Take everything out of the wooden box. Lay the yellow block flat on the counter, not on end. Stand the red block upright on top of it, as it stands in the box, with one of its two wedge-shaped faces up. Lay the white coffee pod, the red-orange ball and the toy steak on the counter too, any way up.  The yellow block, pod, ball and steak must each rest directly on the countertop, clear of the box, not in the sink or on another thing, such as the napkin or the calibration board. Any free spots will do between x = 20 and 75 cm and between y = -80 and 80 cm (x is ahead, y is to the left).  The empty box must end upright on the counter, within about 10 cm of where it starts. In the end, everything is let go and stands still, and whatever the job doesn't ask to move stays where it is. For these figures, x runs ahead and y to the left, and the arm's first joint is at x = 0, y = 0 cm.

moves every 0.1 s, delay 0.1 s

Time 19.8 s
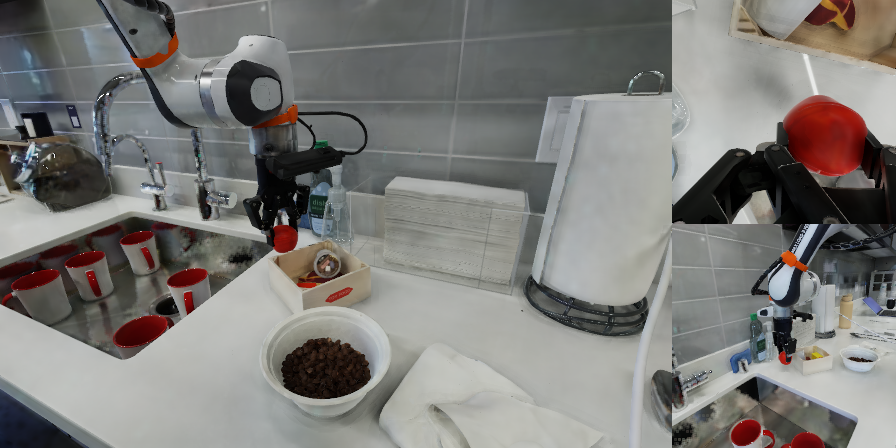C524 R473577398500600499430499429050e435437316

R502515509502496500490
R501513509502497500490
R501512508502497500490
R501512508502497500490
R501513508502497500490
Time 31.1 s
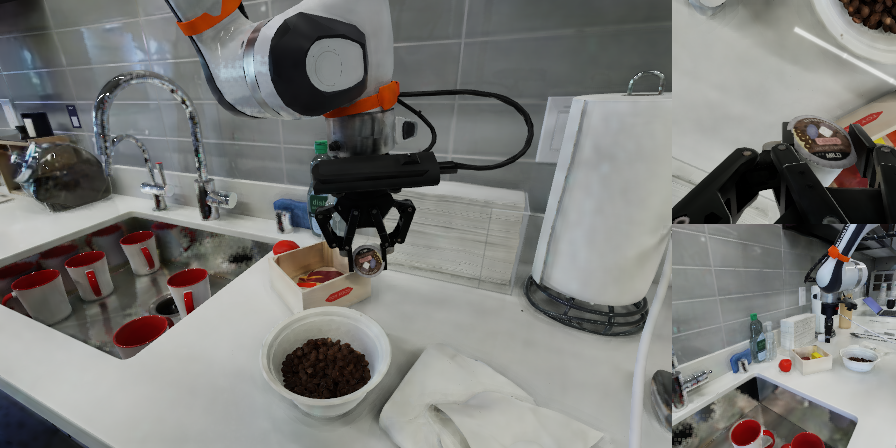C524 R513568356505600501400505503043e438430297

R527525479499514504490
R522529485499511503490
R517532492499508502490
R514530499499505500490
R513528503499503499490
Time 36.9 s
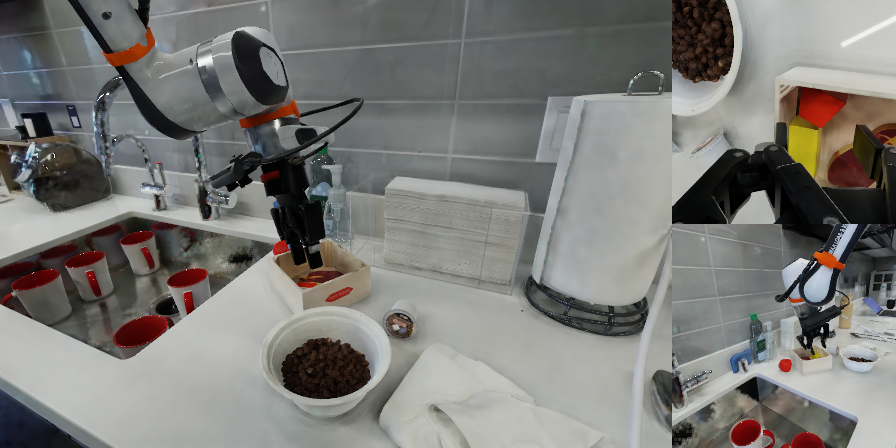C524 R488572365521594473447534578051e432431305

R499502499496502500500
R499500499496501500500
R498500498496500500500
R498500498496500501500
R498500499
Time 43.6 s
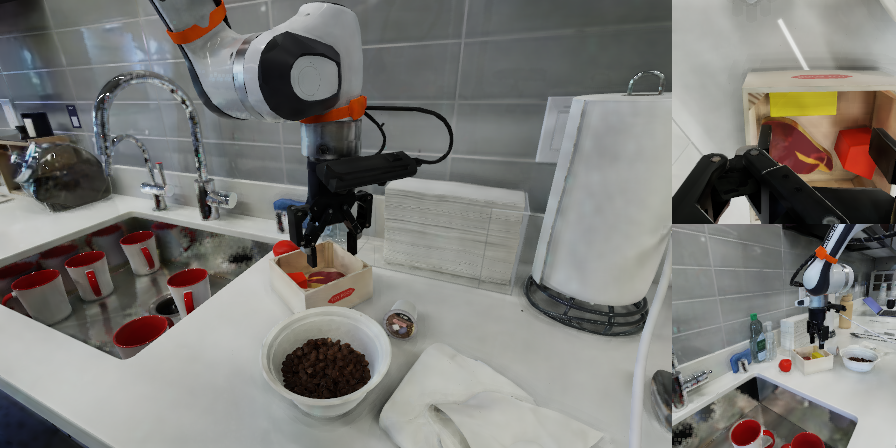C524 R498572369498600499416498446072e439432301

R503501499
R502501499
hold
hold
hold
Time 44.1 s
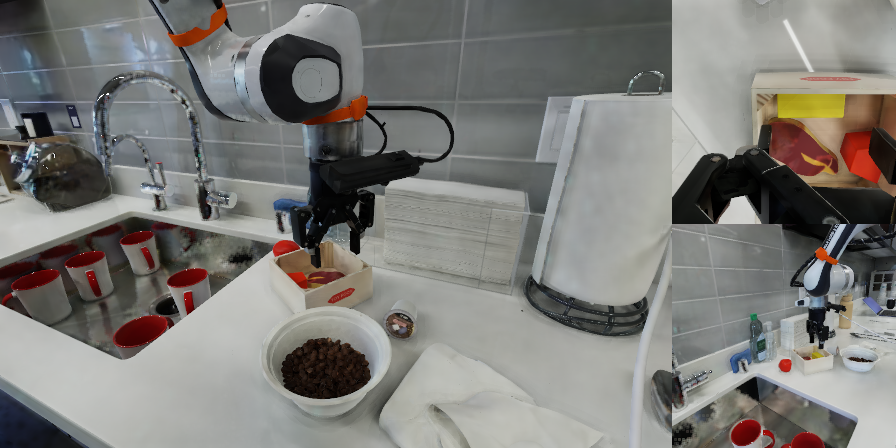C524 R500572369500600500417500444072e439432302

hold
R499507499
R500515500500499500500
R501520501
R502523502
R503522502
R504520503
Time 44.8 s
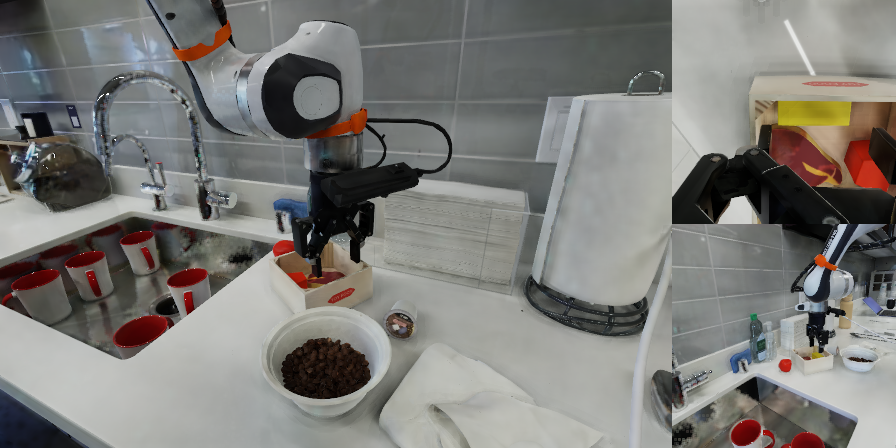C524 R500577369500600500417500444072e442433304

R504518503
R504516504
R503513504
R503511504
R503507504
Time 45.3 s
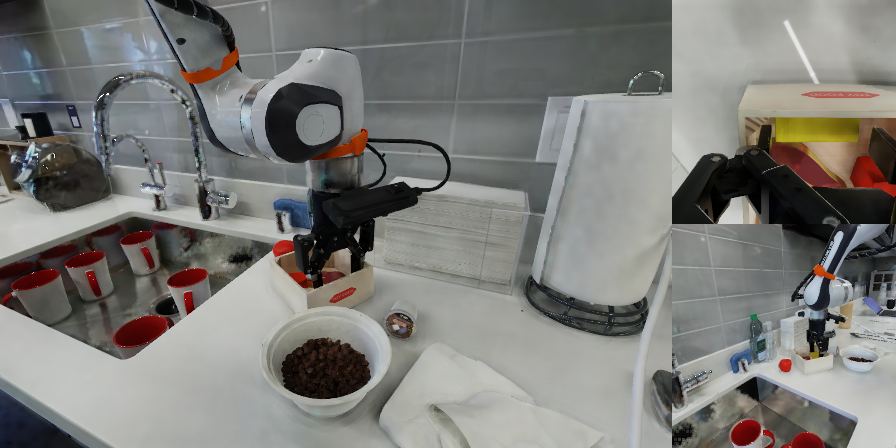C524 R500584369500600500417500444072e445436308

R503505504
R503503504
R503502504
R502502504500499500460
R502501504500499500460
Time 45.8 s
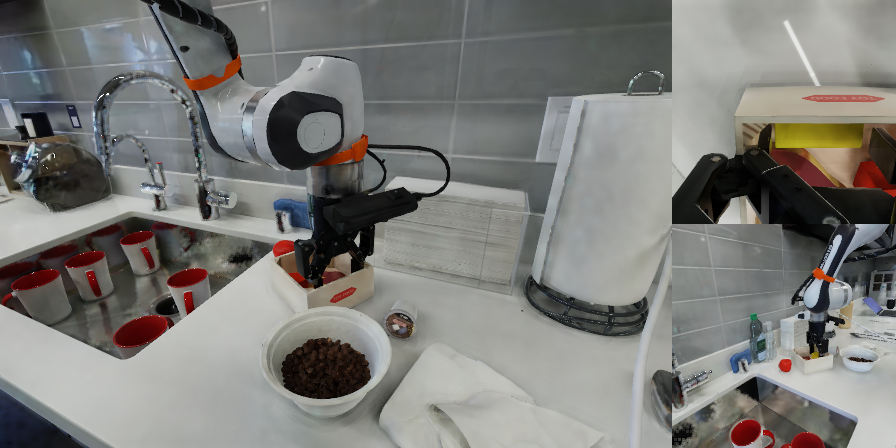C524 R500585369500600500418500443070e446437309

R502501503500499500460
R502501503500500500460
R502501503500500500460
R502501503500500500460
R497492503
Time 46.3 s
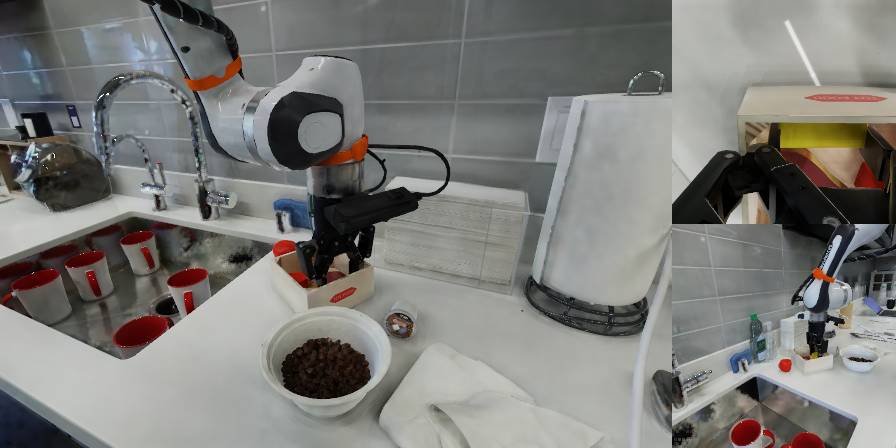C524 R500585369500600500418500443060e445437309

R493482502
R490466501
R489450499
R489445496
R490446494
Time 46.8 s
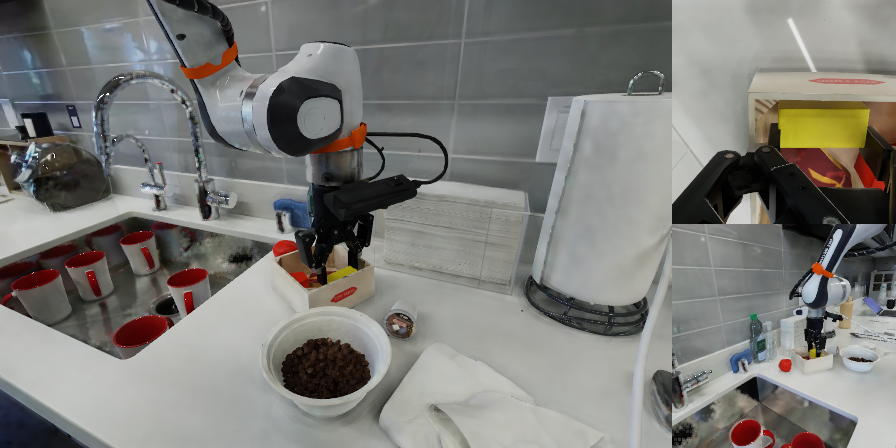C524 R500578372501600501419501442060e443435306

R490461493
R490476492
R490487492
R489493492
R491494493
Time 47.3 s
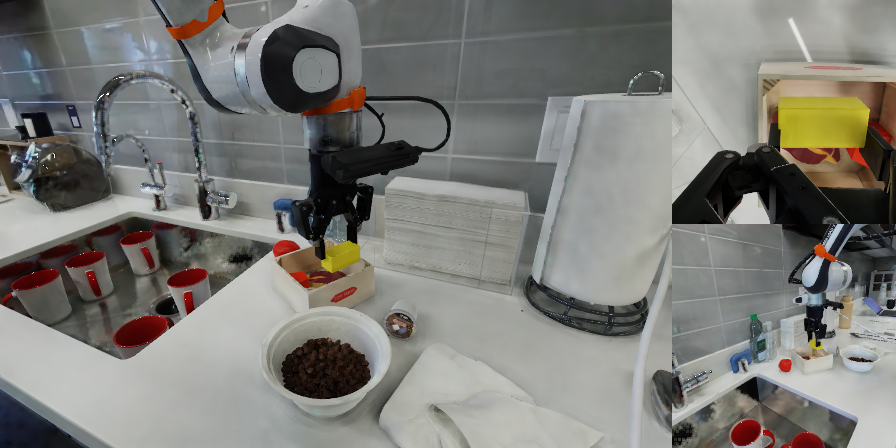C524 R500569371501600501419501442060e438431301

R493495496
R496496498
R498497499
hold
hold
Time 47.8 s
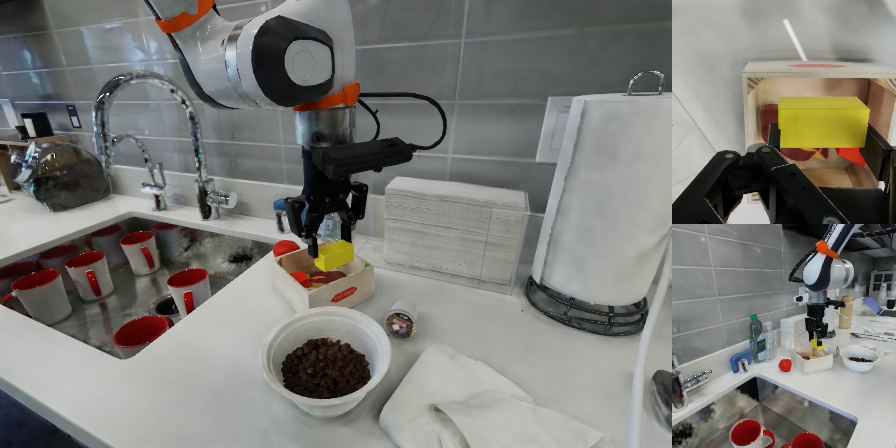C524 R497568370500600500418500443060e437430299

hold
R502501500
R502501500
R502501500
R502501500
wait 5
R498501500500504500490
R496501499500507500490
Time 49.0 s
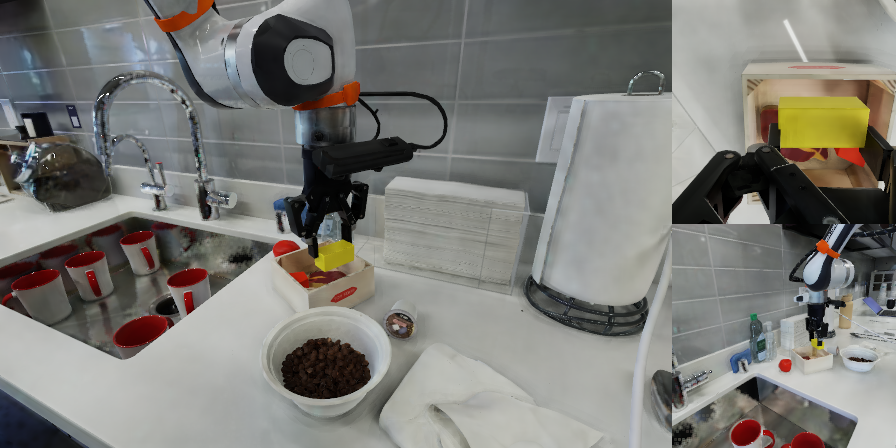C524 R497568370500600500418500443060e436430299

R491501498500514500490
R486501496500520500490
R483500494501523500490
R482498493501525500490
R482496492501526499490
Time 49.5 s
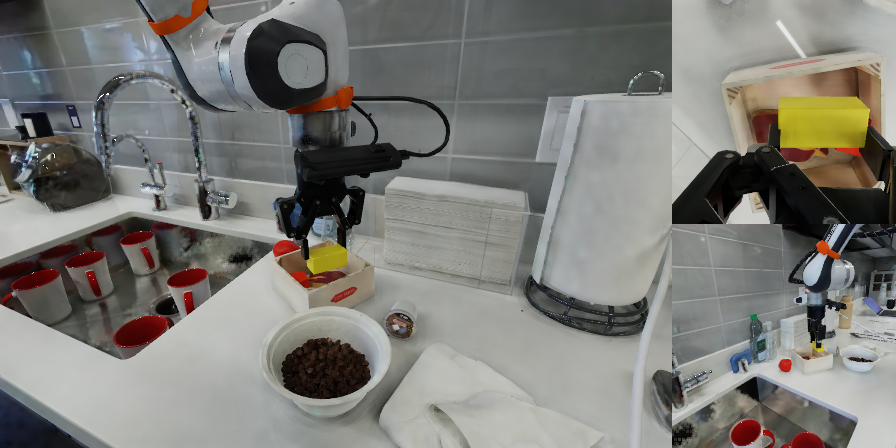C524 R493569369499600498407499464060e435430299

R482496492502526499490
R481496492502526499490
R482496492502526498490
R482496493502527498490
R482496493502527498490
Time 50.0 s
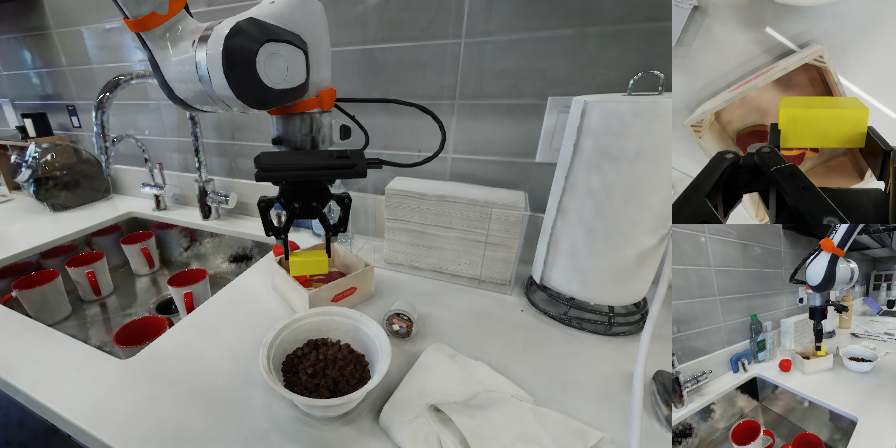C524 R487569366498600498400498496060e432429296

R483496493503526498490
R483496493503526498490
R482496494503526498490
R481496494502527498490
R481497495502527498490
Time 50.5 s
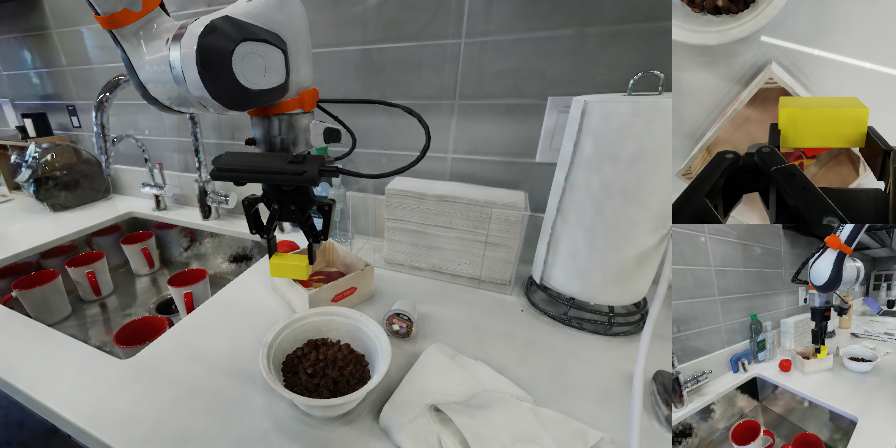C524 R482569364499600498403499526060e430427293

R482498495502526498490
R484499496502526498490
R485500496503526498490
R486502496503526498490
R487503496503526498490
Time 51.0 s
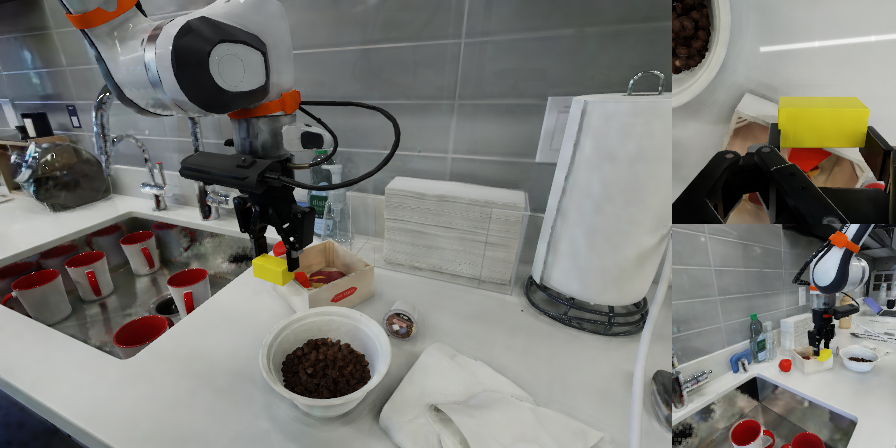C524 R476569362499600498417500556060e427427291

R485512496502526498490
R483521496502527498490
R487518497502519499490
R492523499502514499490
R497525501502510499490
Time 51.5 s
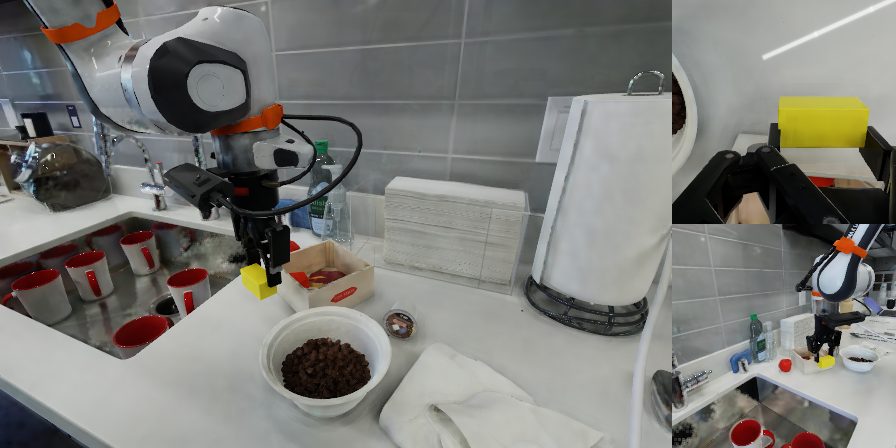C524 R471574360499600499438501579060e427427292

R499526502502509499490
R499525503501507500490
R500520503501505500490
R500517504501504499490
R501514504
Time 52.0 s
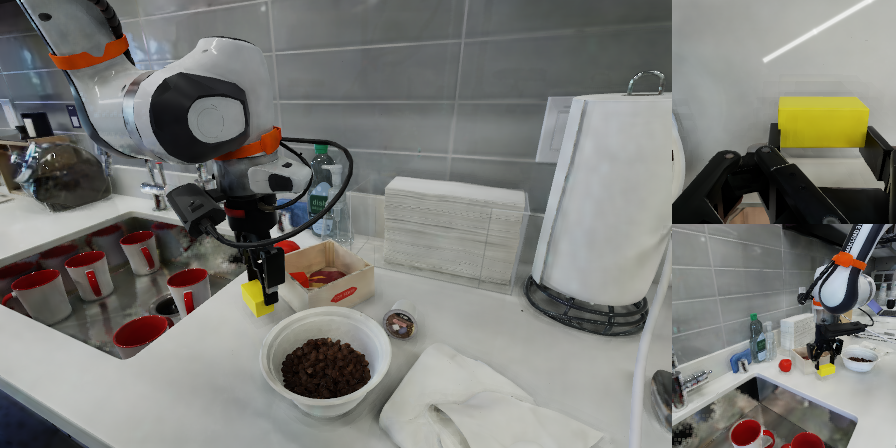C524 R470581359499600499444501583060e430428297

R501513504
R501513504
R502513504
R502513504
R502510504501501500517
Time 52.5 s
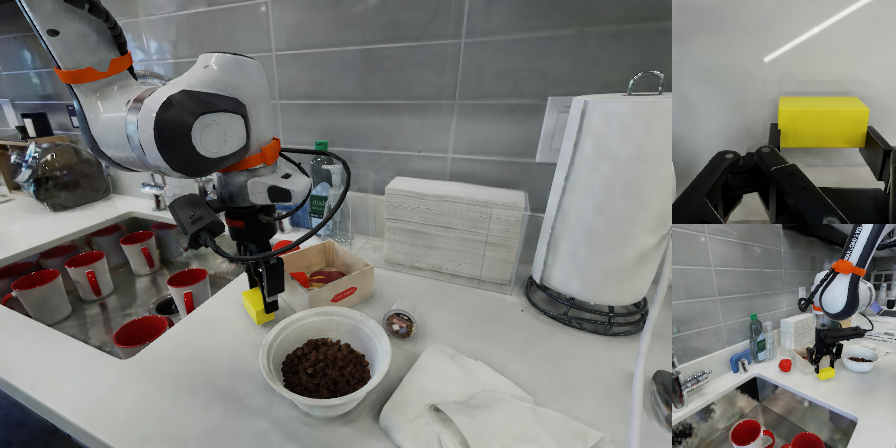C524 R470585359500600499445501584060e432429300

R502508504501501500517
R503505505501501500517
R503504506502501500511
R503504506
R503504505
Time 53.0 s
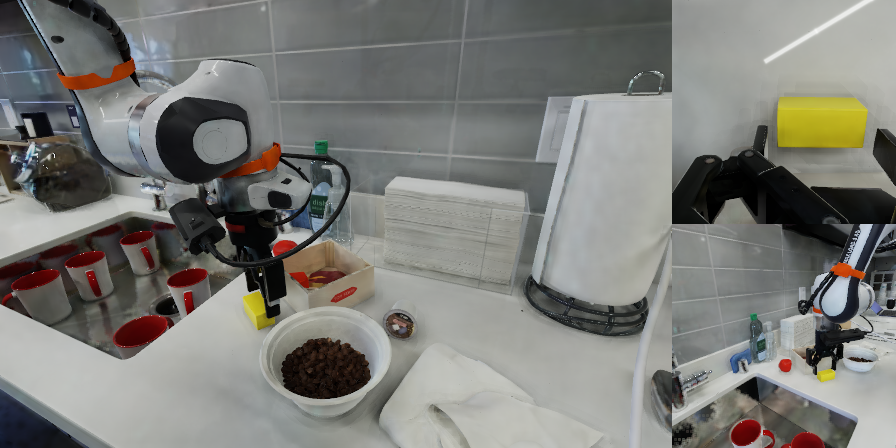C524 R470586359500600499445501584077e433430301

R502504504
R502503503
R501501502
hold
hold
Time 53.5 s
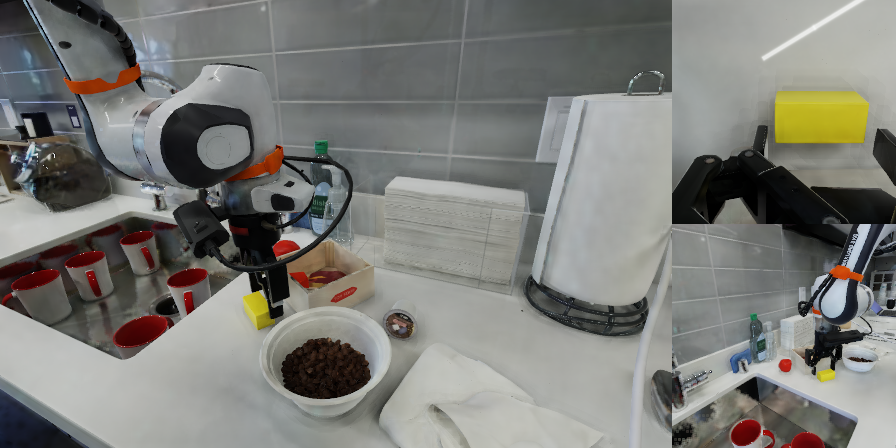C524 R471587360500600500446500584077e435431302

hold
hold
hold
hold
R500490499
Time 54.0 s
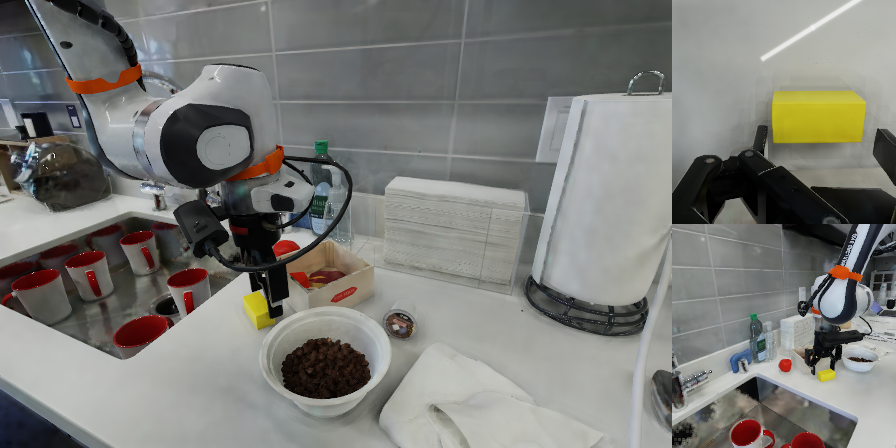C524 R470587361500600500447500585077e434431302

R500481499
R500462499
R499446497
R508440504499502500500
R518441510499505500500
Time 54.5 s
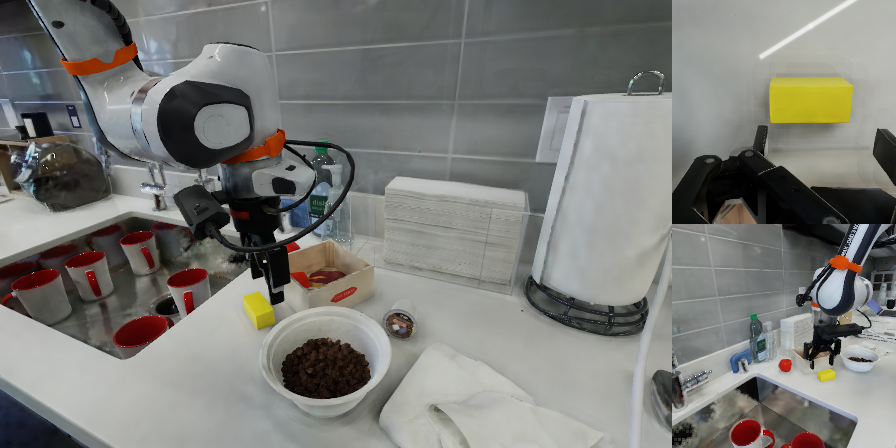C524 R472580362500600501447499585077e431429298

R523459514499507500481
R523479514498509500481
R519494511497509501484
R516503509497508501494
R514506508497507501500
